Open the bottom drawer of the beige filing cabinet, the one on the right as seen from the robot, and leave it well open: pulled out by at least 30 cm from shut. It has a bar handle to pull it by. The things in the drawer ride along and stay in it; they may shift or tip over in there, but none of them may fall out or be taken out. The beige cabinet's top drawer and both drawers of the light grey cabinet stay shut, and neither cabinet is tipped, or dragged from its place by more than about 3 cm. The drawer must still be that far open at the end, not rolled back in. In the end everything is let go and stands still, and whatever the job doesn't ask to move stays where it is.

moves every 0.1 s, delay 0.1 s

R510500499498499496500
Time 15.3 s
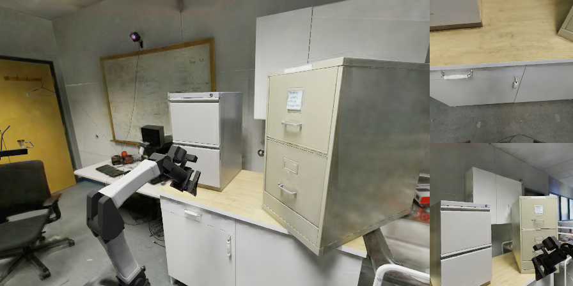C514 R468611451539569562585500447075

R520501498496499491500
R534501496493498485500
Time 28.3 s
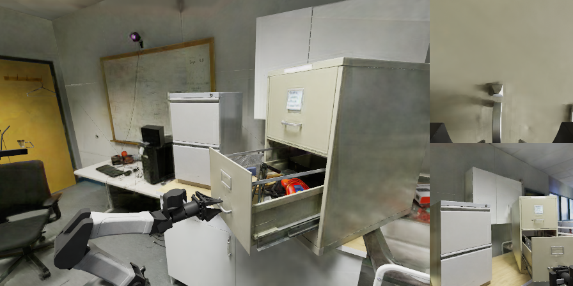C514 R505609423586501551500400502039

R487502494499500501520
R479500491500500500520
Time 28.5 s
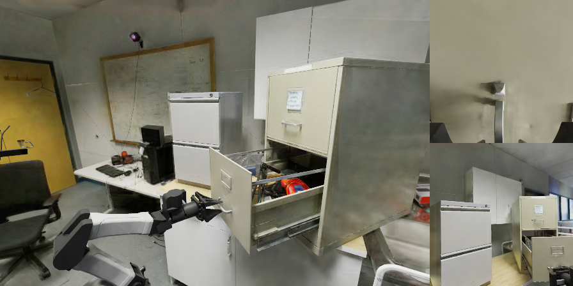C514 R504610423586502551501400502045

R478495490501500499509
R477482490501500499512
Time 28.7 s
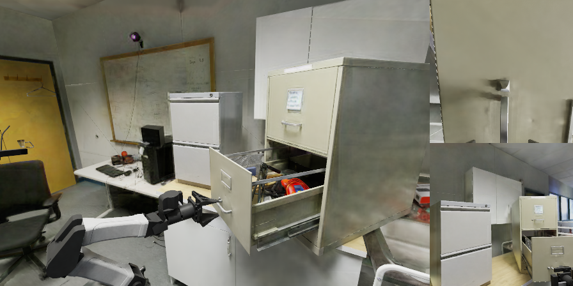C514 R500610421586503551501400503061

R475474489500500500515
R483472492502501498506
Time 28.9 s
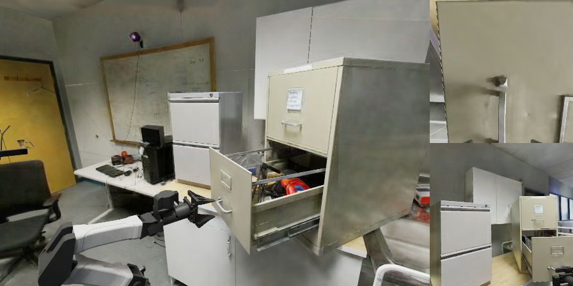C514 R495612419585508552505400507075

R493467495505501495500
R500475497504501496500
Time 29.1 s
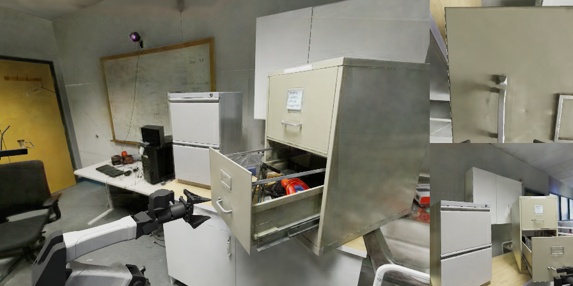C514 R493608418585506552504400505074

R501484499503501497500
R501485500502500497500
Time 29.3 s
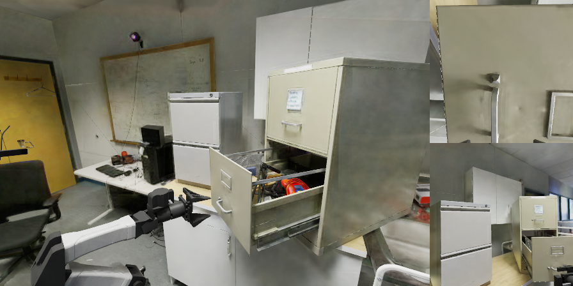C514 R493607418586505551503400504074

R501485500502500498500
R501485500502500498500
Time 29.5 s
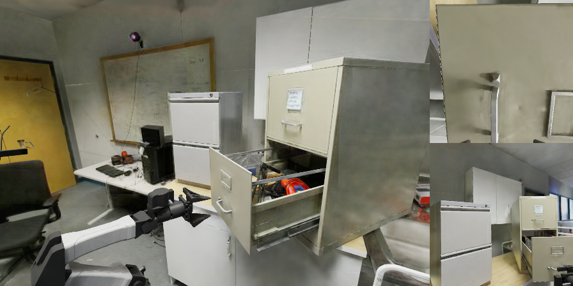C514 R493606418586504551502400504074

R501490501
R501499501
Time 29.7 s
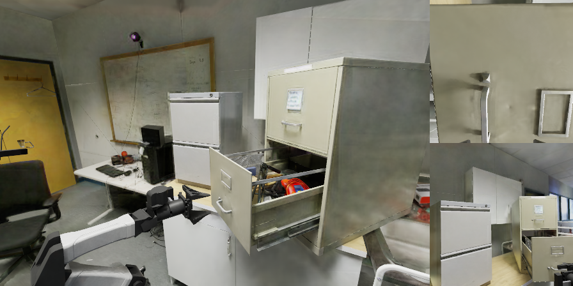C514 R493603418586501551500400502074

R501503501
R501502501
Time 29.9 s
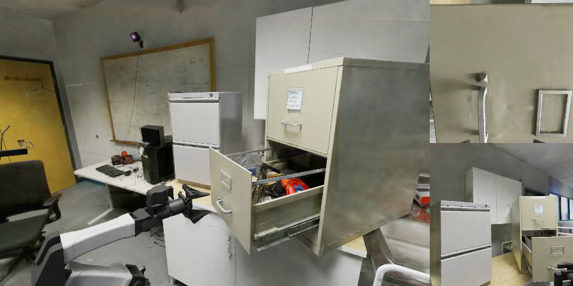C514 R493603418586501551500400502074

R501502501
hold
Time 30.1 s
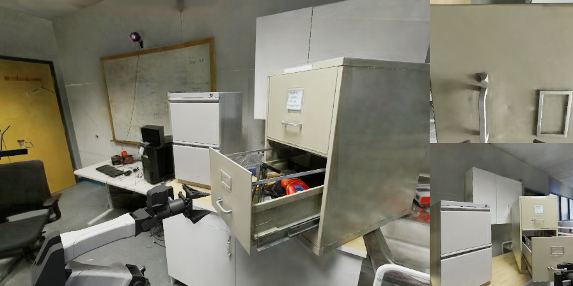C514 R493603418586502551501400503074

hold
hold
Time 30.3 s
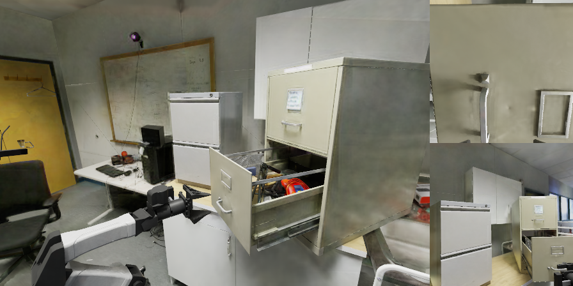C514 R493603418586502551501400503074

hold
hold
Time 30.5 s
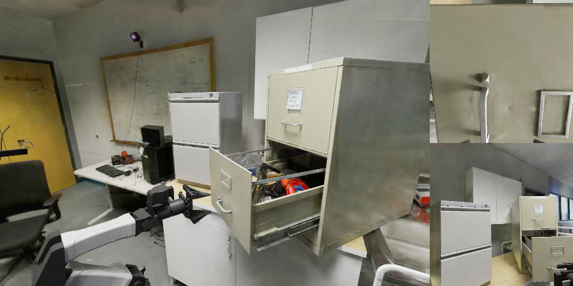C514 R493603418586502551501400503074

hold
hold
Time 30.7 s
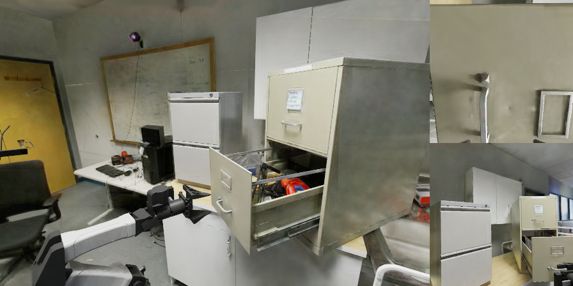C514 R493603418586502551501400503074

hold
hold
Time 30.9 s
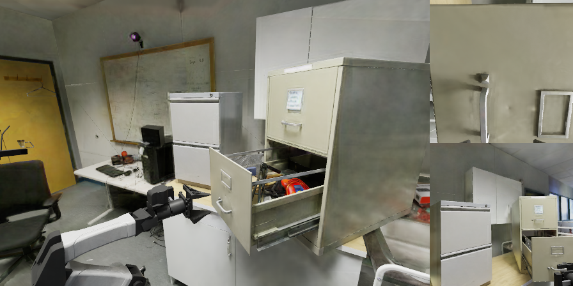C514 R493603418586502551501400503074

hold
hold
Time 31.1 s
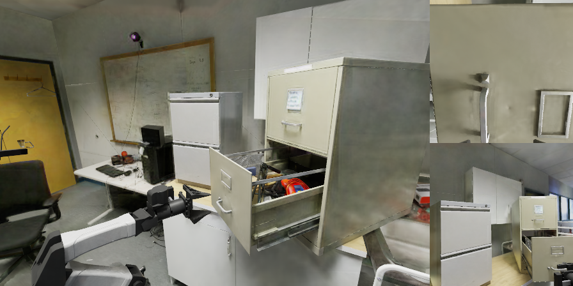C514 R493603418586502551501400503074

hold
hold
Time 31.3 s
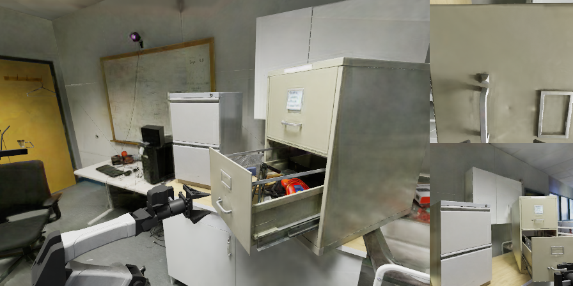C514 R493603418586502551501400503074

done
